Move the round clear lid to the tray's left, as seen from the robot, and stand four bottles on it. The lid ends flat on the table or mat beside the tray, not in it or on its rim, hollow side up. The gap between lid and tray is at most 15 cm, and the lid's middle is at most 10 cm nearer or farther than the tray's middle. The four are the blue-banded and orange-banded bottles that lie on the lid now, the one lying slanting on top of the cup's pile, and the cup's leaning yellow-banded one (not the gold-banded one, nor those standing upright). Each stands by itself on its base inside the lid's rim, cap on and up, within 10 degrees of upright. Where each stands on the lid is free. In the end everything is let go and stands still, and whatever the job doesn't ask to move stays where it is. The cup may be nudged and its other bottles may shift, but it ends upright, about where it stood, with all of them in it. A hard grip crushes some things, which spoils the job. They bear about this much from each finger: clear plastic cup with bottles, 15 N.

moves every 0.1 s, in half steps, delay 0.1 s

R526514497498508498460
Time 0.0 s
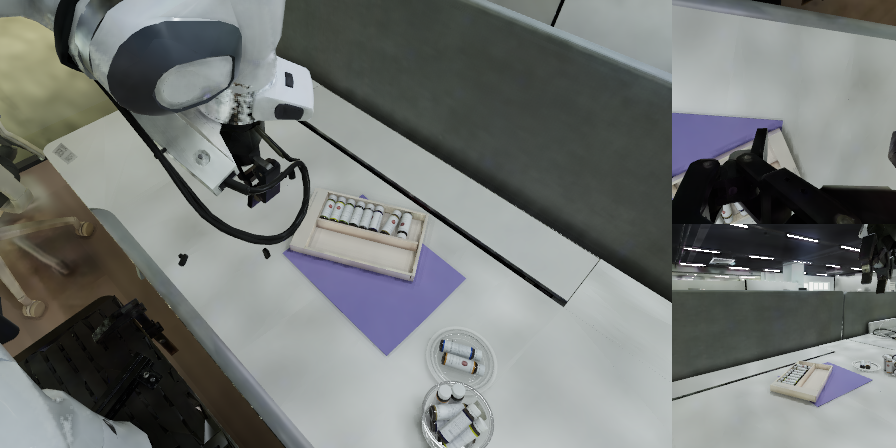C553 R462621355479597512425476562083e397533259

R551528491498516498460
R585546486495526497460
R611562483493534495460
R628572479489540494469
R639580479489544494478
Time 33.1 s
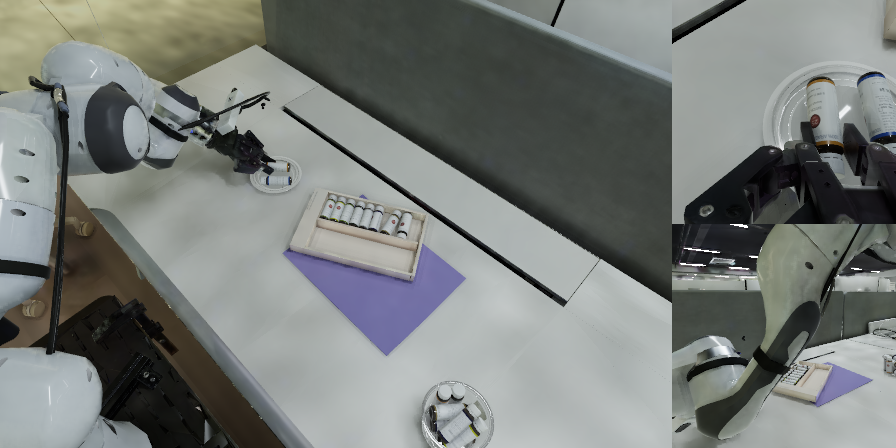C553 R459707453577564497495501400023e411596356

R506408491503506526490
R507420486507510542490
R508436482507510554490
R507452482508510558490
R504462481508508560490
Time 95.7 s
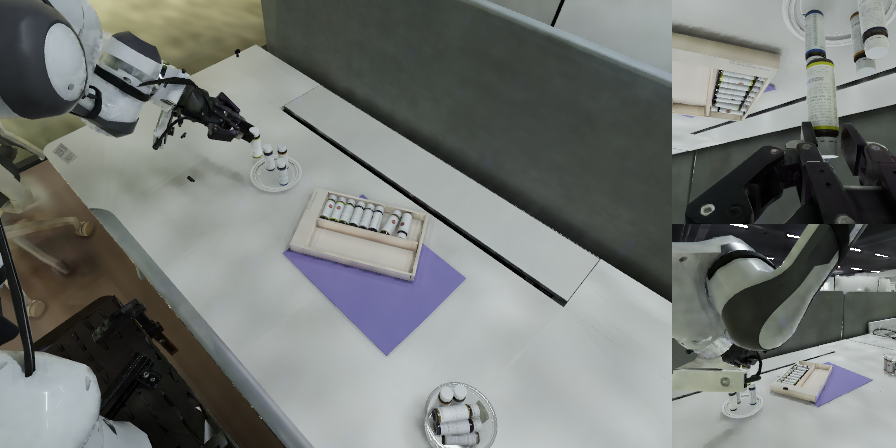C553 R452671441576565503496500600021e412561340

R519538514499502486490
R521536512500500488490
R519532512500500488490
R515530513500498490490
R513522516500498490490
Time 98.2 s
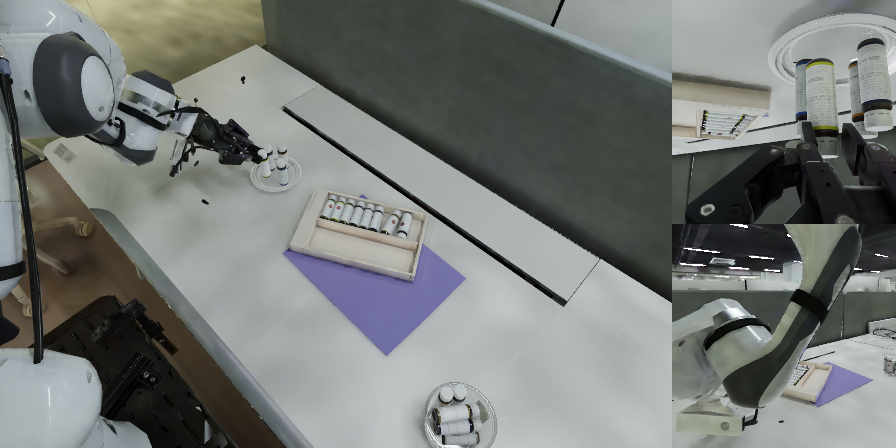C553 R454689443580559503497500600021e410574349

R497502496
R497502495
R499502494
R499502494
R499502496
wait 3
R498510500
R499520504
R497526507
R497526507
R498530509
R498532509
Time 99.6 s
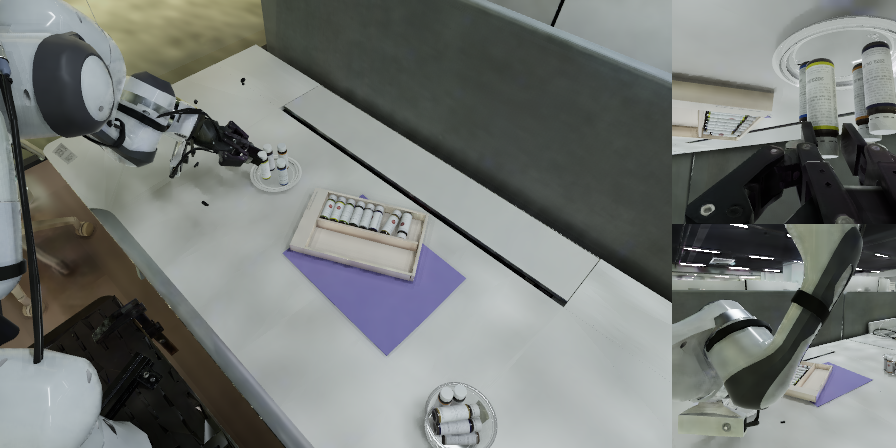C553 R454690442580559502497501600021e410574349

R498534511
R499534513
R498534511
R496532509
R496528511
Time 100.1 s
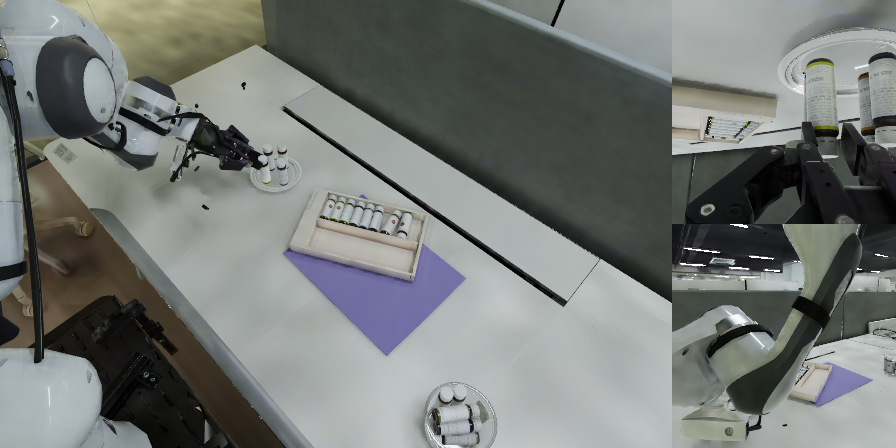C553 R454692441580560501497502600021e410575350

R497526513
R497522515
R499522515
R499520515
R499520515
R499520515
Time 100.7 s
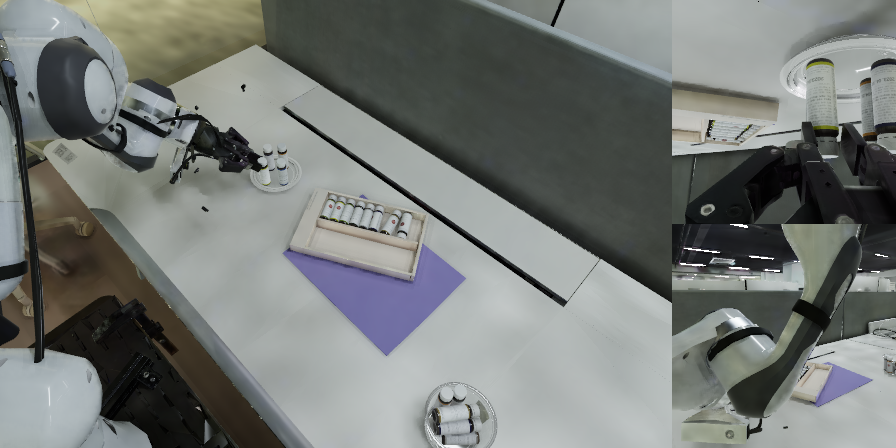C553 R454694441580560501497502600021e410576350

R499514516
R501508514
R502506512
R502506508
R501506506
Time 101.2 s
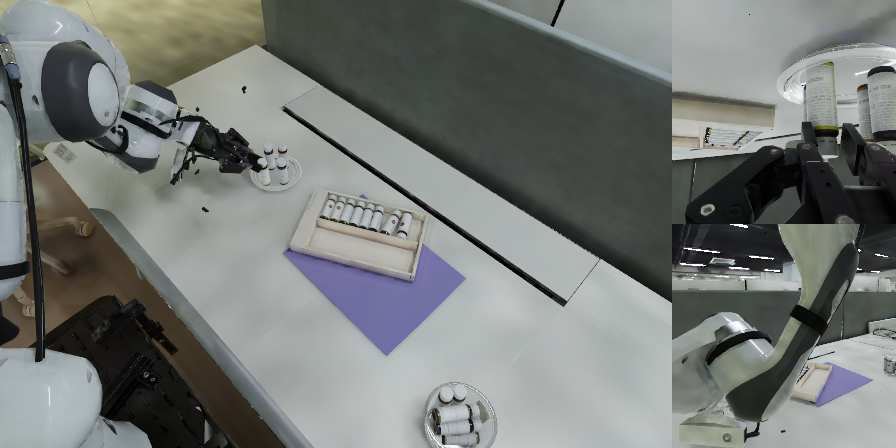C553 R454695442580560502497500600021e410577351

R501506504
R500506502
R500506502
R500506500
R500506500
R500504500500500500520
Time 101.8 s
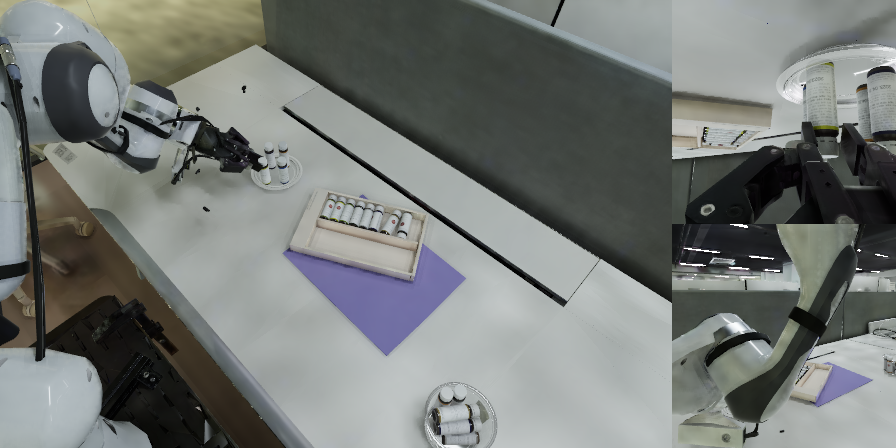C553 R454695443580559502497500600021e410578351

R500504500500500500520
R500504500500500500520
R502500498500500500513
R502492500
R502488500
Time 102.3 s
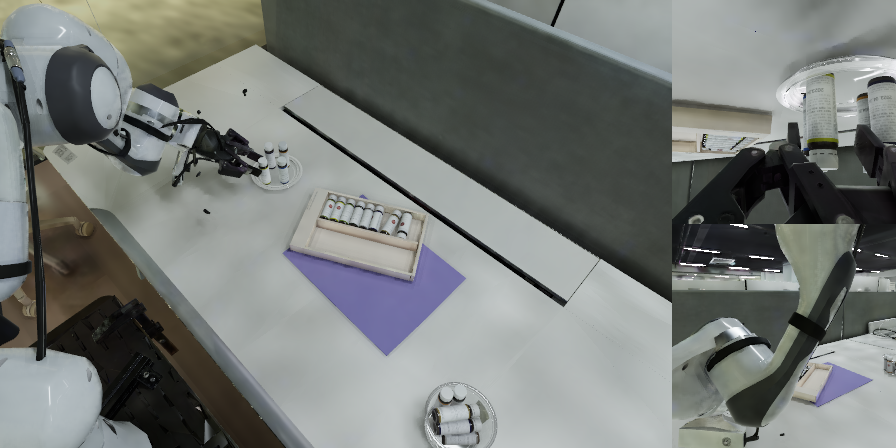C553 R454697443580560502497500600041e410579351

R502488500
R502490498
R501492496
R501492494
R501492494
R501492494
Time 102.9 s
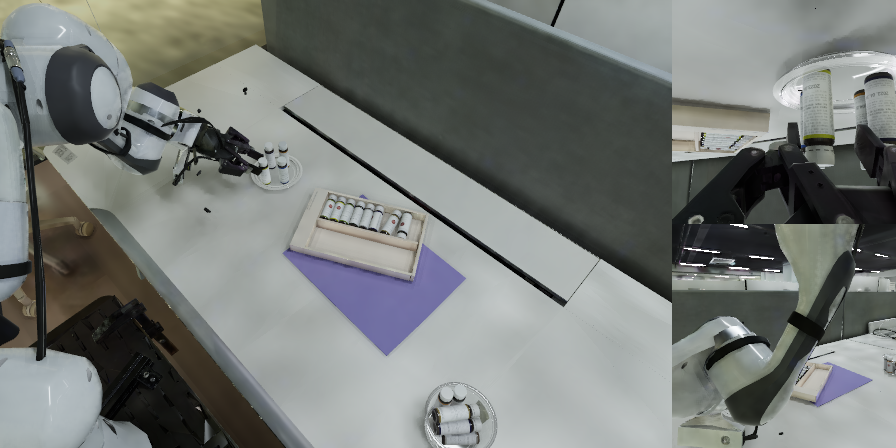C553 R454697443580560503497499600041e410579351

R492486493
R484480491
R475474489
R469470488
R466466485
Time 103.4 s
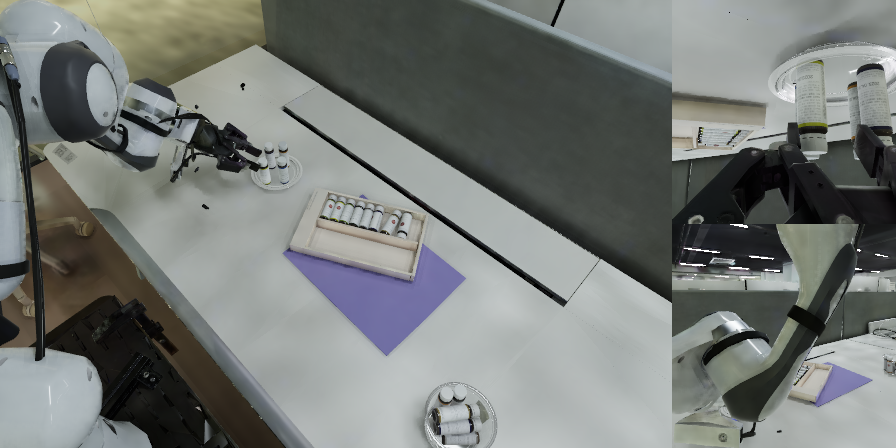C553 R452694445580560504496498600041e409577350

R468462482
R473448479494504501500
R475434479494504501500
R479416476492504502500
R479404476492504502500
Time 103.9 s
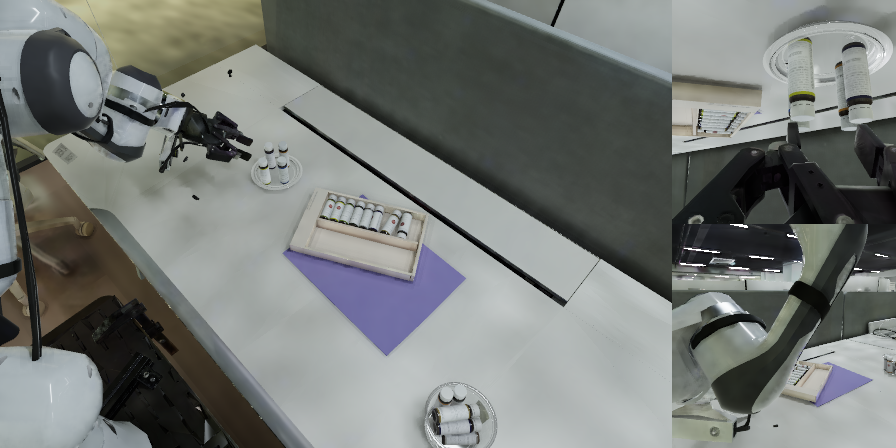C553 R448685446581559506496497600041e407572348

R474398475492502512500
R472398473492502520500
R472408471490502533500
R473420471490502541500
R479440476491500543500
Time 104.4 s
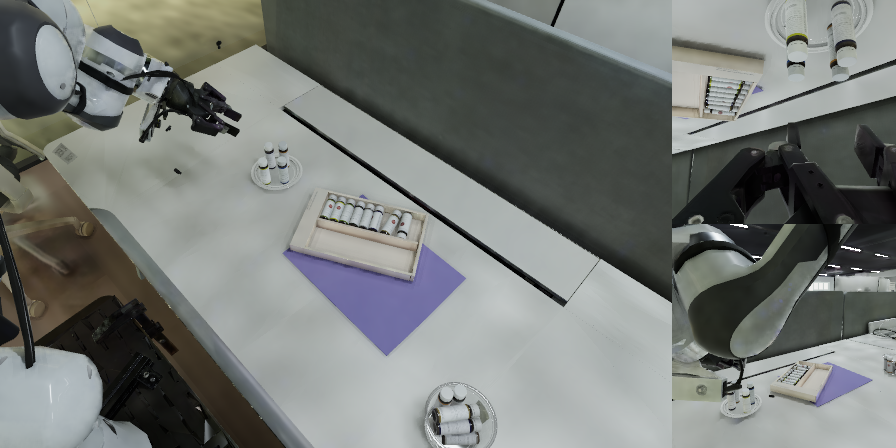C553 R444666445576565504497497600041e408562341

R481458479493498542500
R484482483494498530500
R487500484494498520500
R485512489495498513500
R484518491496498511500
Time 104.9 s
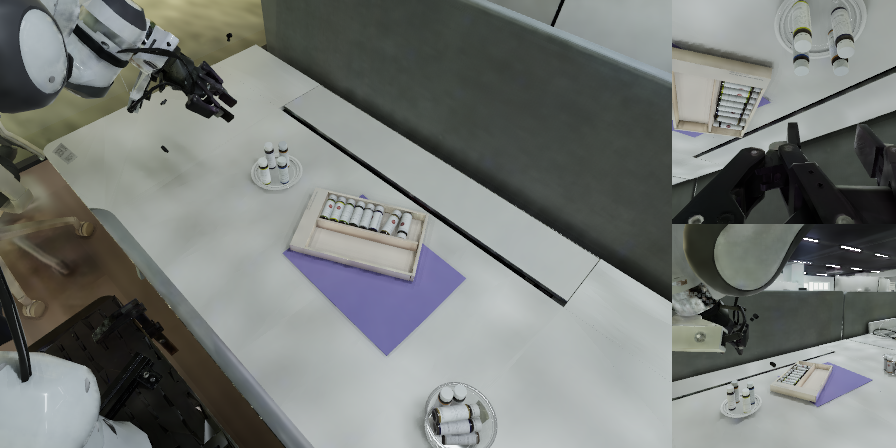C553 R443656444564577502498498600041e412554334

R484516493496498509500
R489514494496498509500
R493510495497498507500
R498506498
R500502498
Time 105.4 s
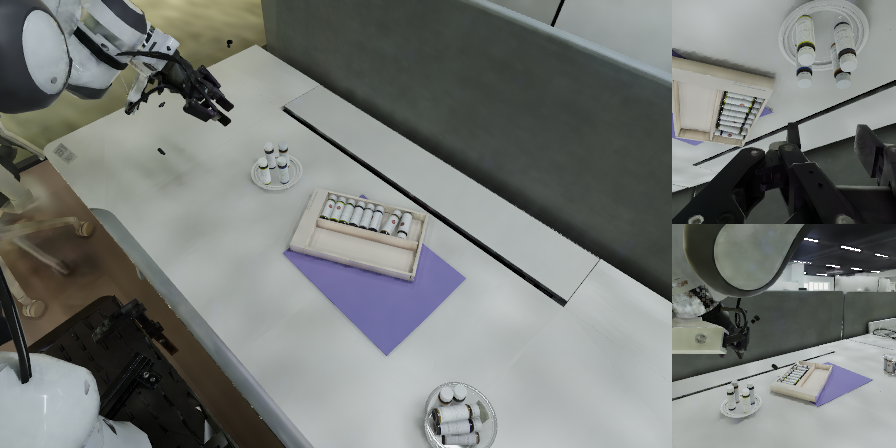C553 R442658443561579502497500600041e412554334

hold
hold
hold
hold
hold
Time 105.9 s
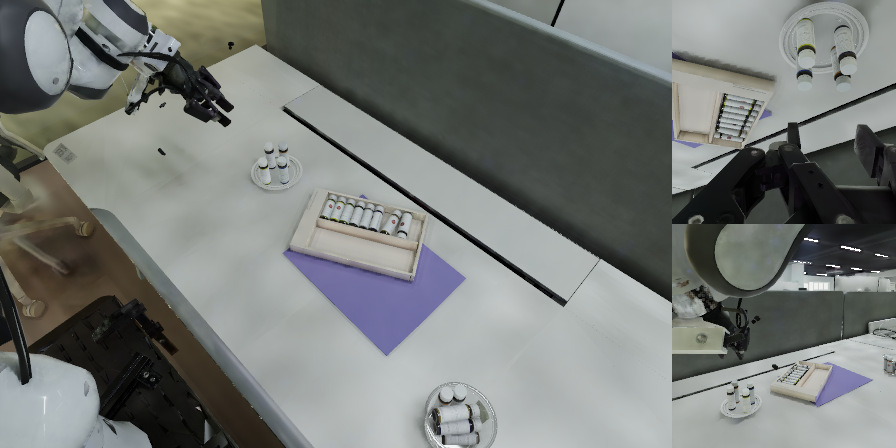C553 R441659443561580502497500600041e413554334

hold
hold
hold
hold
hold
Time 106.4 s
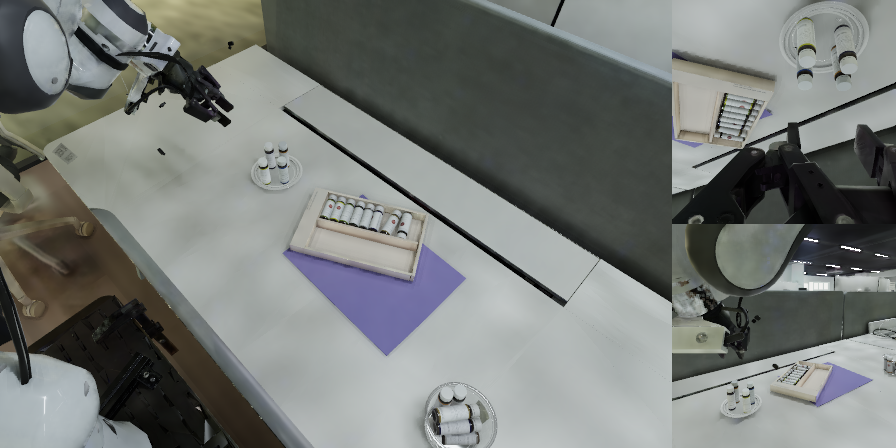C553 R441659442561580502497500600041e413554334

hold
hold
hold
hold
hold
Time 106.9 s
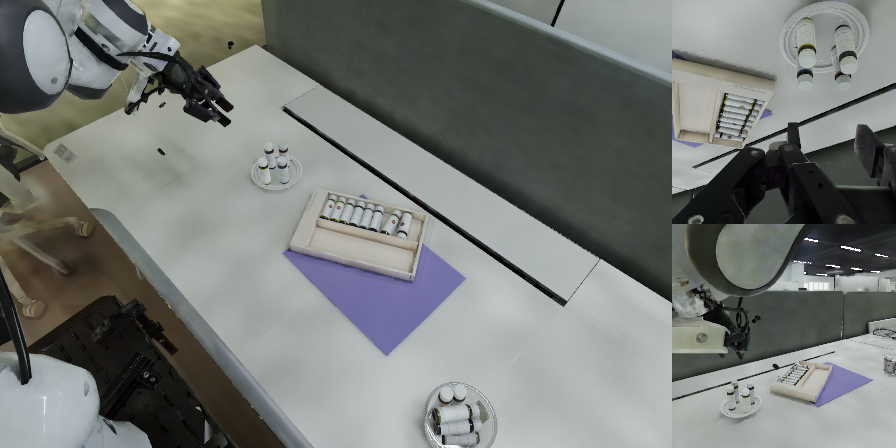C553 R441659442561580502497500600041e413554334

done
